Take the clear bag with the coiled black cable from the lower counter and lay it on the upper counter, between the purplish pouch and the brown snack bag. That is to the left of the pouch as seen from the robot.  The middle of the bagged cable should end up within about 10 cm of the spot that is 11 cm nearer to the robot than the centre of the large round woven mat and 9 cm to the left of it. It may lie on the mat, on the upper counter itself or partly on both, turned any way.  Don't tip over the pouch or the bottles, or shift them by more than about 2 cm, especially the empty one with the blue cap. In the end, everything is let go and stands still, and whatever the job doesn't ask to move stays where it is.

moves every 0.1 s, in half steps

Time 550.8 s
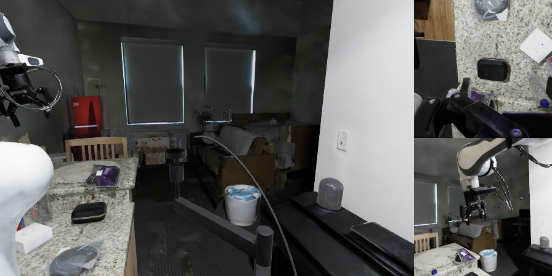C511 R356524424519597513406522472087e401449310

R505528493
R510556488497500504500
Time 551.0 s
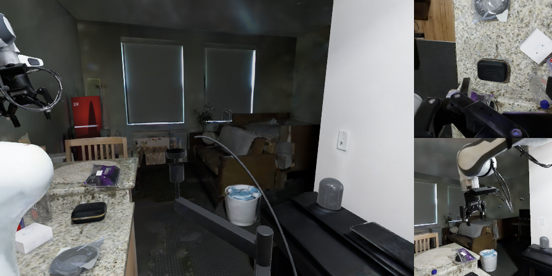C511 R357526423519597512407522472087e401449310

R517602477497498506500
R523636470496498509500
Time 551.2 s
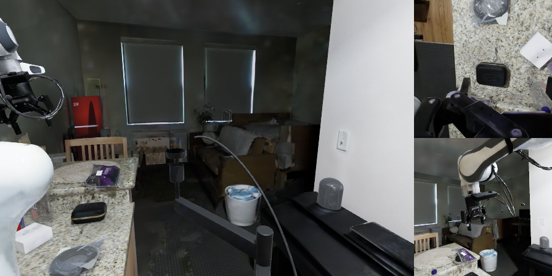C511 R358533422519598511407522472087e401449310

R530656462495498512493
R531664456496498514493
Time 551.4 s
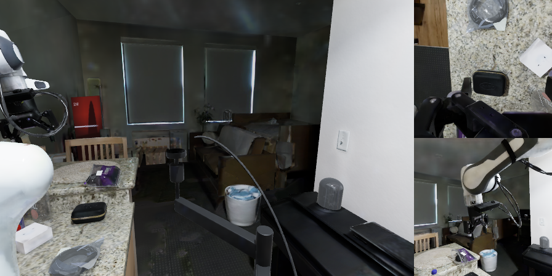C511 R360546419518598509406519472083e402449310

R531664456495496516492
R530662457495496516500
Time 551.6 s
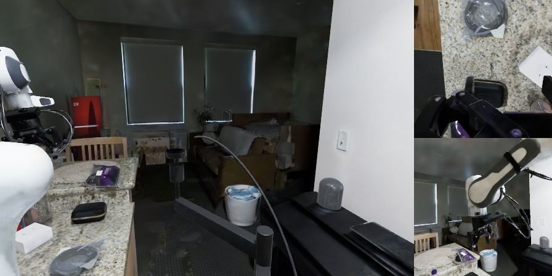C511 R363558416515599508406516471079e402449311

R528662458494496514500
R526662459494496514500
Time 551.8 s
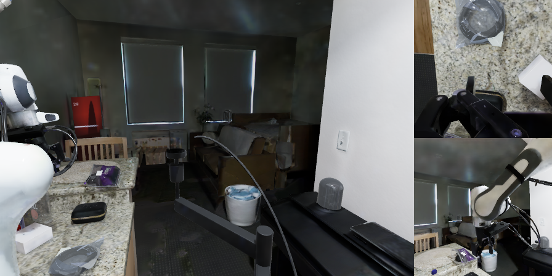C511 R365570413512599507406513470078e402449314

R525664462494496514495
R524666465494496514495
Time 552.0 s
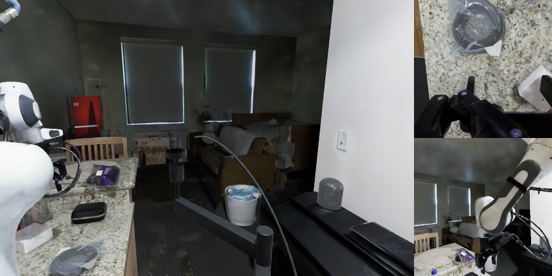C511 R367583409509599506405510469075e400448319

R527668465491496514494
R529670469491496514500
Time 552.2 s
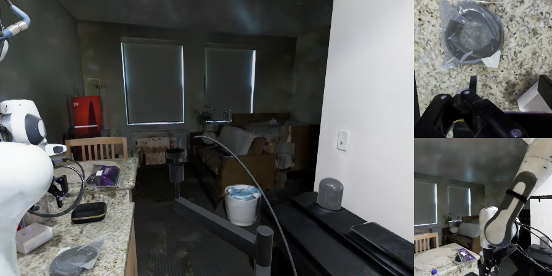C511 R369595406506600504406507468072e398448327

R529658473492498511500
R527646479494498510500
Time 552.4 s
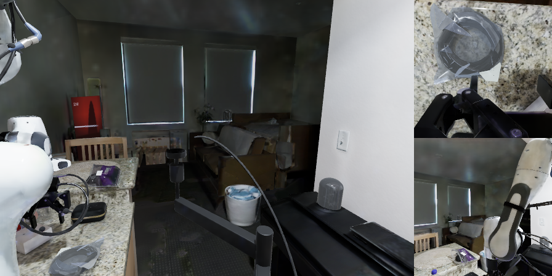C511 R371606403503600502405504468071e395450338

R521616489495498507500
R518590495496496505500
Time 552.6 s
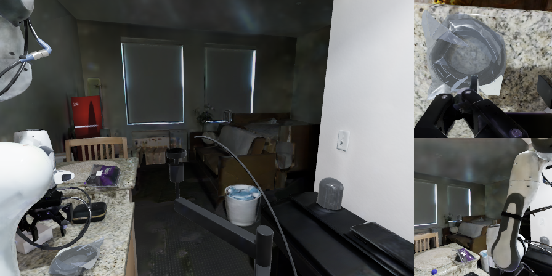C511 R372614400501600500405501468071e393452348

R513554502
R507528512
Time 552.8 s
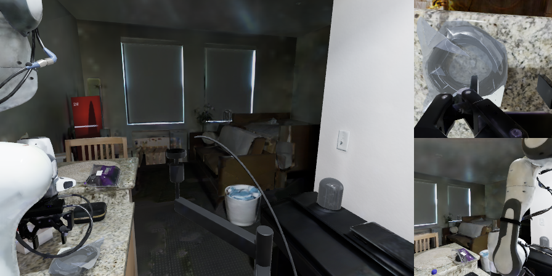C511 R373619399501600499405500468071e392454353

R504510520
R504502520
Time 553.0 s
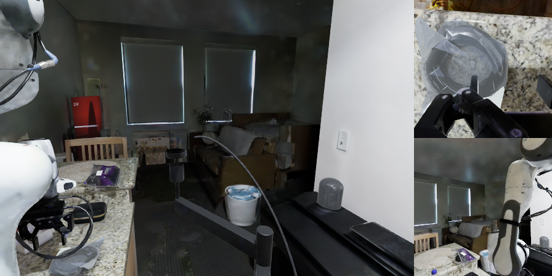C511 R373619399501600499405500468071e391455354

R506500520
R507502517
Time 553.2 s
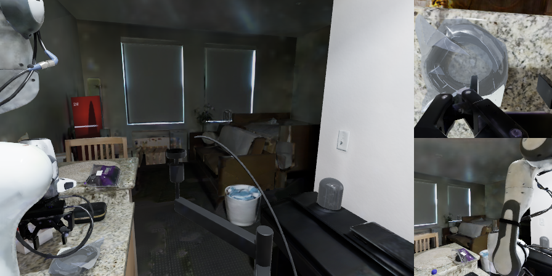C511 R373619400501600499406500467071e391455354

R506502515
R505504509
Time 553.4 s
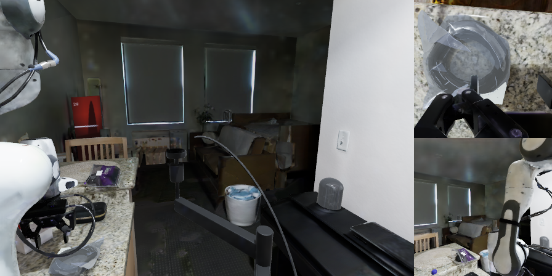C511 R373619401500600500406500467071e392455355

R502504504
hold
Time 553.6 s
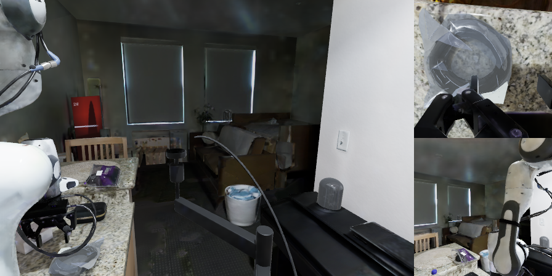C511 R374619401500600500406500466071e392455355

hold
hold
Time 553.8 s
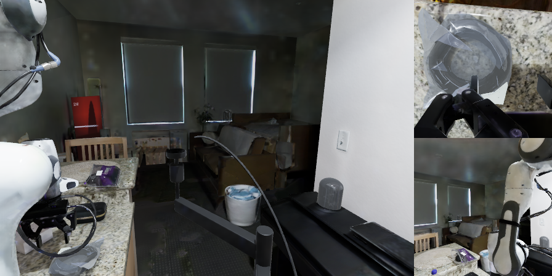C511 R373620401500600500406500466071e392455356

hold
hold
R498528501
